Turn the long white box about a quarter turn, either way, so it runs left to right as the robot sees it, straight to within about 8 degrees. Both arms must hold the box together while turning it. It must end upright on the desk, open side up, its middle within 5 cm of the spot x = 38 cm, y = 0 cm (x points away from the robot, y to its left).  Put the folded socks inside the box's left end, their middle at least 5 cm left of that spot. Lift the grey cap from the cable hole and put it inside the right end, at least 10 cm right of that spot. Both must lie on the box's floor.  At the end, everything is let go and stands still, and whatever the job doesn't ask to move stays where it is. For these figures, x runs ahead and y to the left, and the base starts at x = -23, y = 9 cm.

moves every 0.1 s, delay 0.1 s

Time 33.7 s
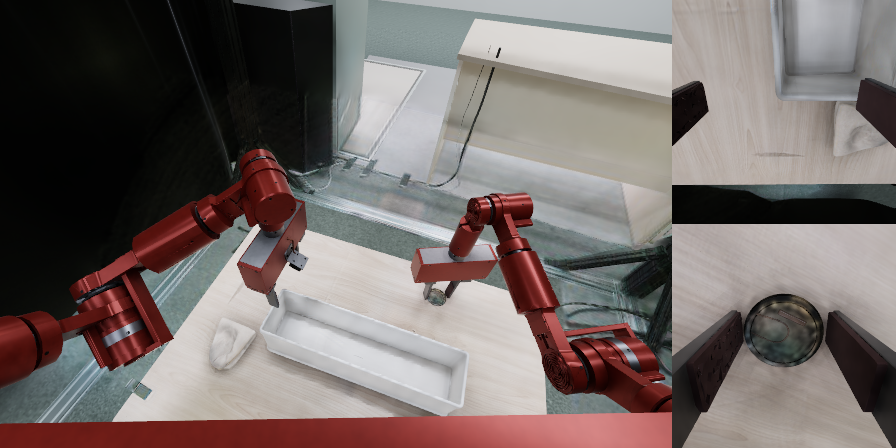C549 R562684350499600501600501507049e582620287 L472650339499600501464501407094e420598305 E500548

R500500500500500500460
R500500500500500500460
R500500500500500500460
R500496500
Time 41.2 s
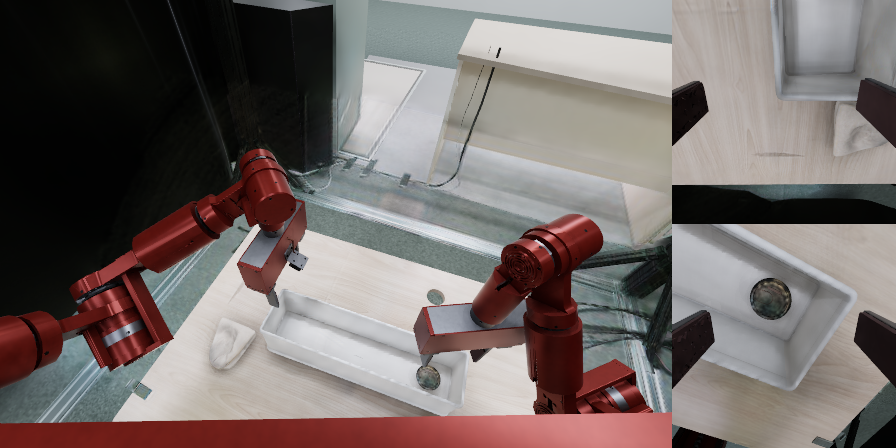C549 R549653301499600500600501508087e577628273 L472650339500600501464501407094e420598305 E500548

Re491501493 Le501499500
Re490501493 Le501499500
R515489497
R529477495
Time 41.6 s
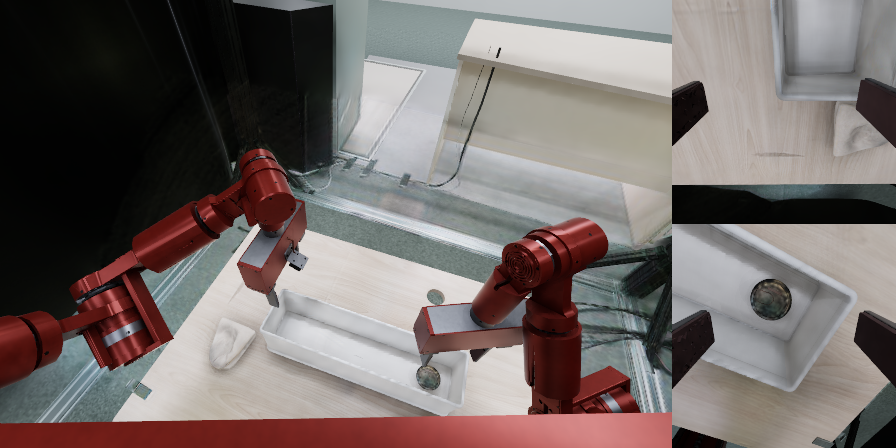C549 R550652301499600501600501510087e573628270 L472650339500600501464501407094e420598305 E500548

R528479490498502500507e446484483
R523484488497502500507e463484493
R510493491497503501500
R503499495
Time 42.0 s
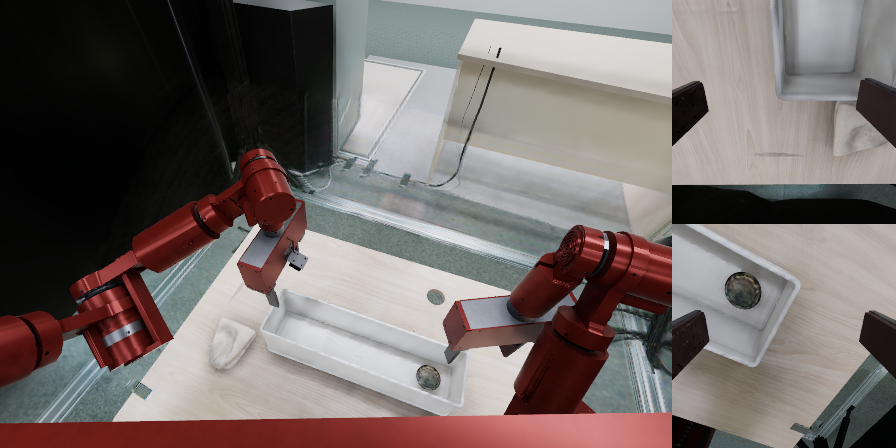C548 R560637300500600501599500510093e558616265 L472643338500600501465501406094e421591303 E500548

R501501495
R501501495
R501501495
R501501496
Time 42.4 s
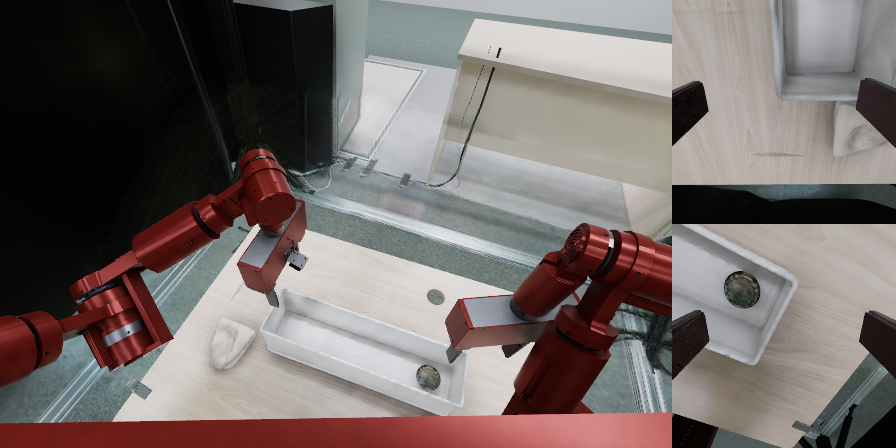C548 R560637300499600501600500509093e557616265 L472643338500600501465501406094e421591303 E500548

R501501497
R501501498
hold
hold
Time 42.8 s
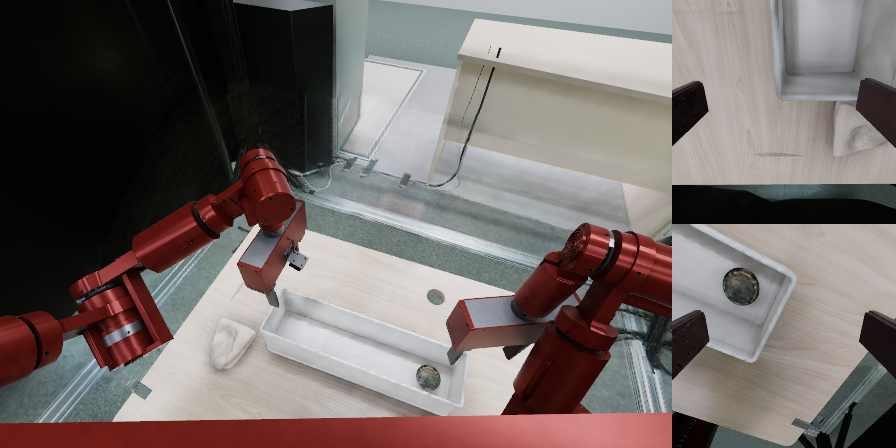C548 R560637299499600500600501509093e556616265 L472643338500600501465501406094e421591303 E500548

hold
Le501500500
L498500498500496500500e500503498
L496501496500490500500e499507496
L494502495500485499500e499511493
L491503494500482499500e498515490
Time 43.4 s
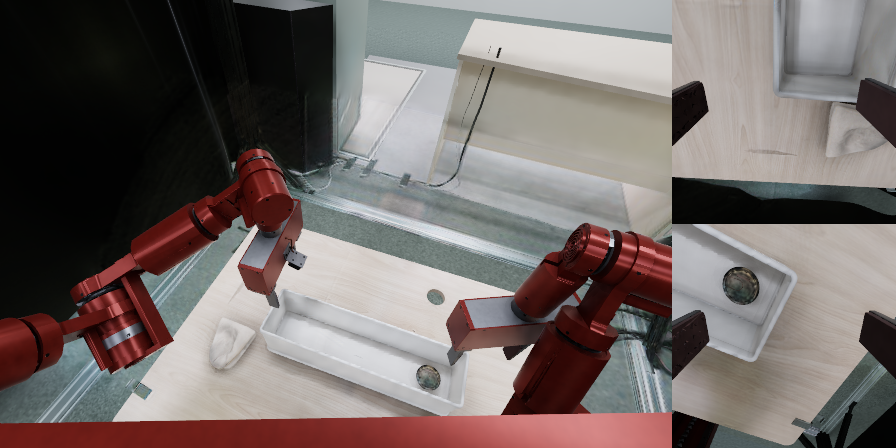C548 R560637299499600500600501509093e556616265 L471642337500600502475501403094e420593302 E500548

L488504493500478499500e498517488
L486504491500474499500e497519487
L483504490500472499500e497520485
L480505489500470500500e497520483
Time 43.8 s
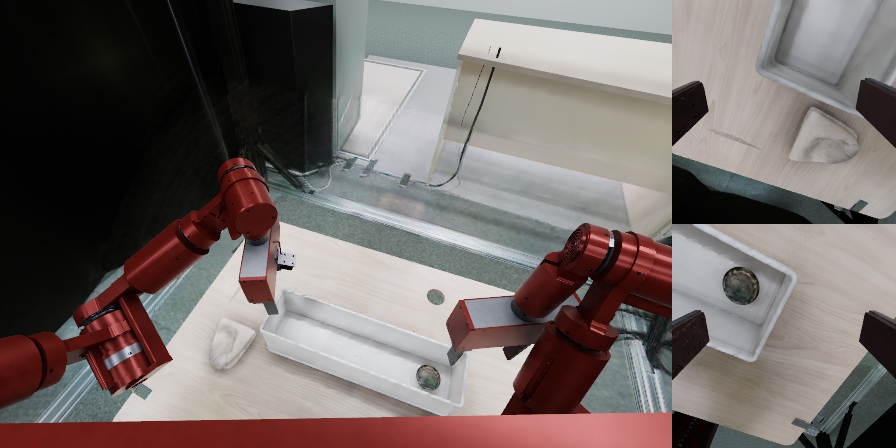C548 R560637299499600500600501509093e556616265 L467643335501600502505502400094e420599298 E500548

L478506488500468500500e496520482
L476506487499467499500e496520481
L475506487499467499500e497519480
L475506486499468500500e497518480
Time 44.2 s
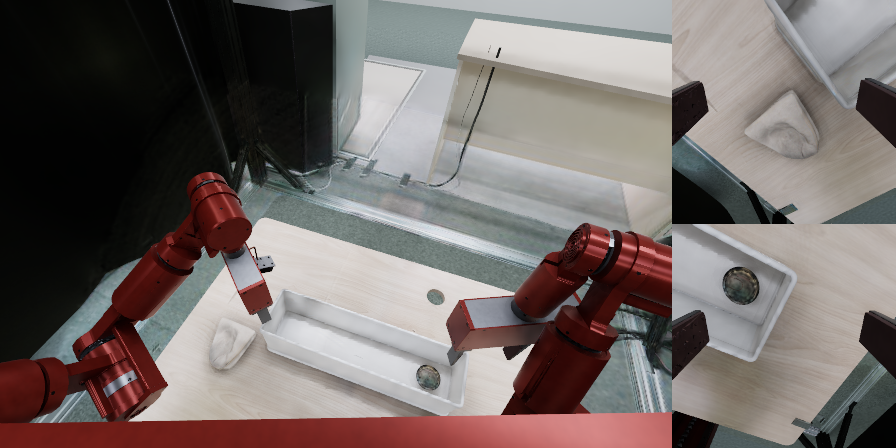C548 R560637299499600500600501509093e556616265 L456645329501600502556501417094e418608290 E500548

L476506485499469500500e497516481
L477505485499472500500e497514483
L479505486498475501500e497512485
L483504488498479501500e498509487
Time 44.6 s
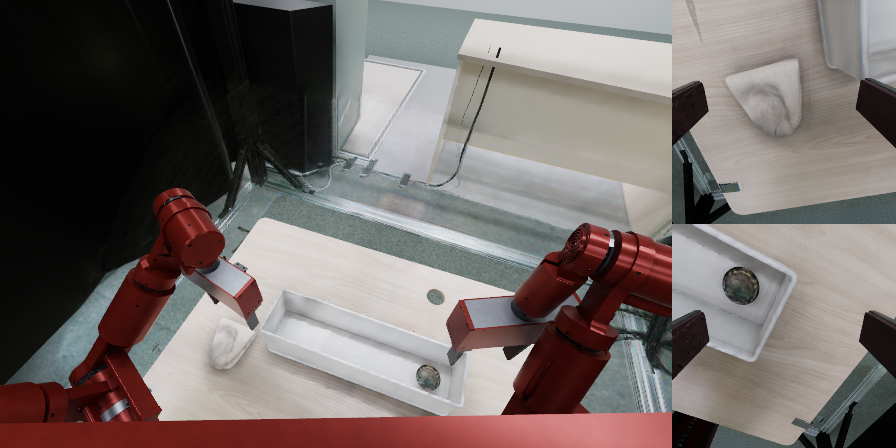C548 R560637299499600500600501509093e556616265 L446647323500600501587500450094e417615282 E500548

L487503491499485500500e498507490
L492502494500492500500e499505493
L497501497e500502497
hold
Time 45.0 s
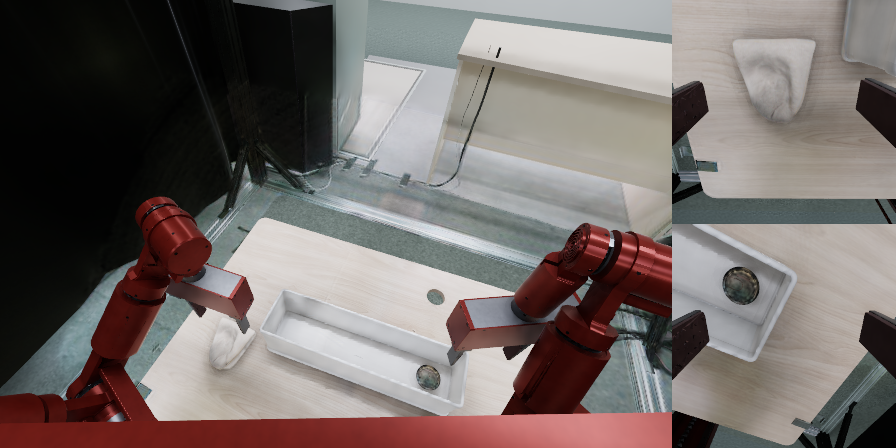C548 R560637299499600500600501509093e556616265 L442649320500600500594500467094e416617279 E500548

hold
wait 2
L499506499
L497511497
L496513497
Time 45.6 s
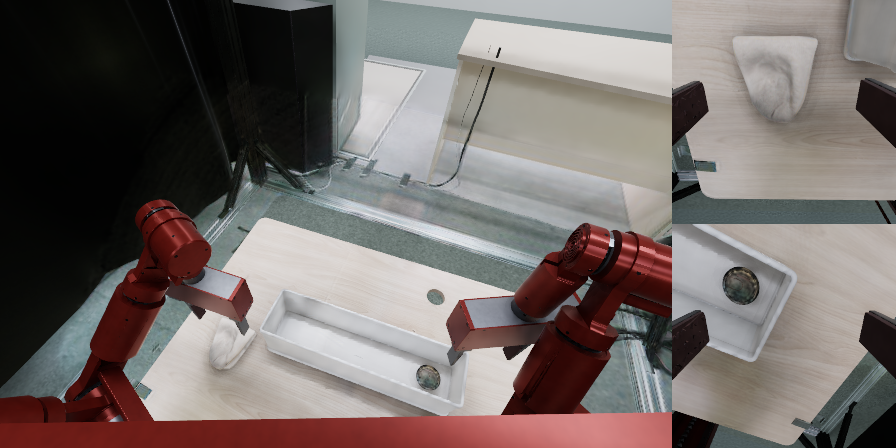C548 R560637299499600500600501509093e556616265 L441650319500600499595500468094e415618278 E500548

L496513497e483504497
L497513496e481503498
L496513496
L496513497
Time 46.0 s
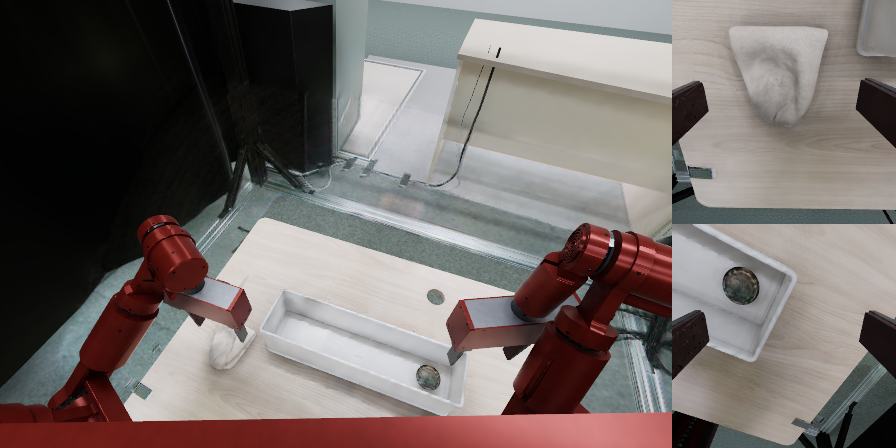C548 R560637299499600500600501509093e556616265 L440656318500600500595500468094e410620275 E500548

L496514497
L497513497
L497513497499501500500
L498513497
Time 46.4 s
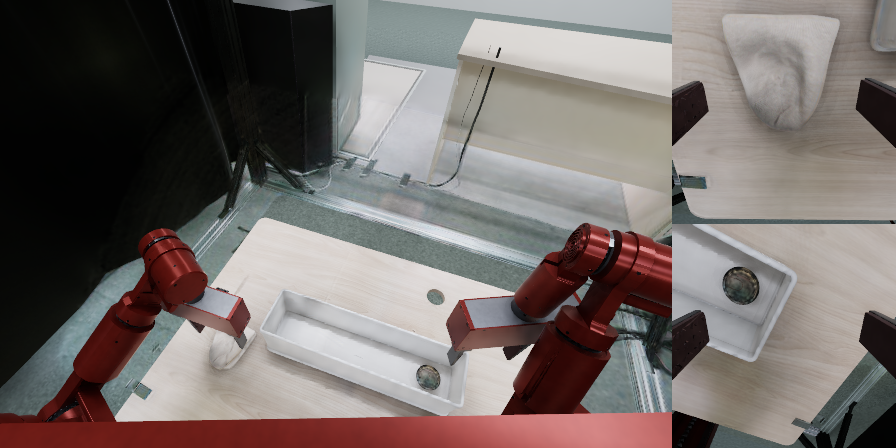C548 R560637299499600500600501509093e556616265 L439661317500600500595500468094e407622272 E500548

L498513497
L498512498e490502495
L498512499500500500495e491502496
L499513499500500500495
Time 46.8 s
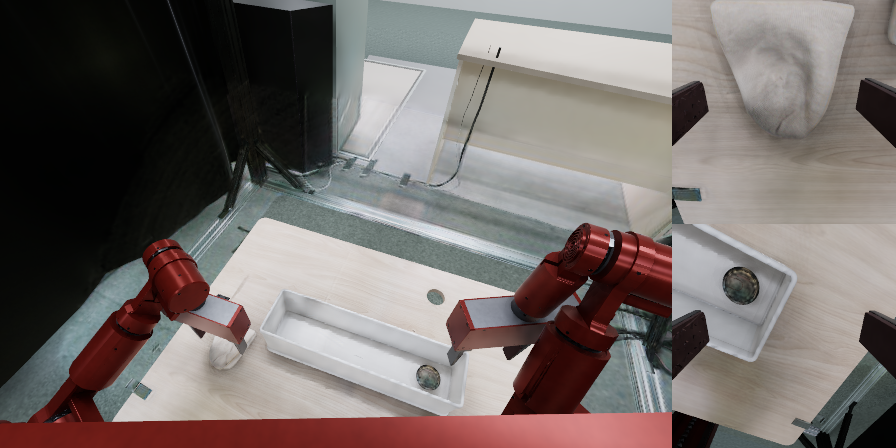C548 R560637299499600500600501509093e556616265 L438666316500600499594500467092e404623270 E500548

L500514499500500500495
L500514500500501500495
L500514500500500500495
L500508500500500500495
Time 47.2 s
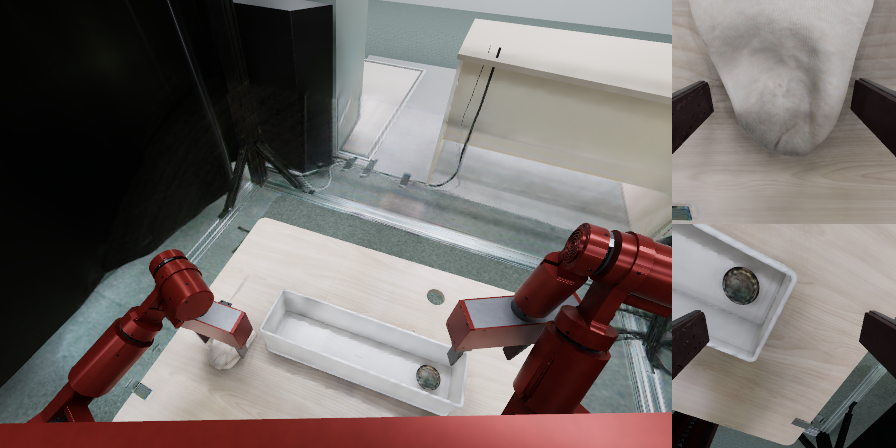C548 R560637299499600500600501509093e556616265 L438672316500600499594499467086e402624268 E500548

L500503500500500500495
L500500500500500500495
L500500500500500500495
L500500500500500500495
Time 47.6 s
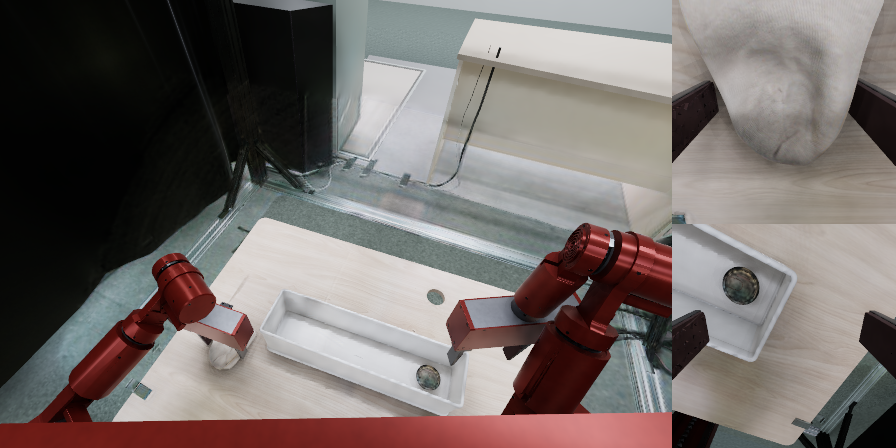C548 R560637299499600500600501509093e556616265 L438674316500600499594499467080e402624267 E500548

L500500500500500500495
L500500500500500500495
L500500500500500500495
L500500500500500500495
